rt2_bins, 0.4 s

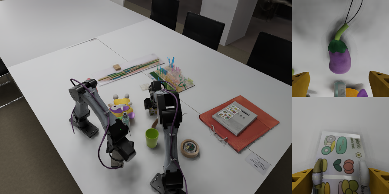R 373 74 41, 35 43 -83, 76 -65 -1, 66. L -3 -5 68, 25 19 -95, -59 80 0, 75. Camera -357 -445 956, 57 45 -69, 62 -78 0

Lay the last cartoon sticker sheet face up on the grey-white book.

0 129 126 140 130 126 127 95 128 128 128 128 128 128 53
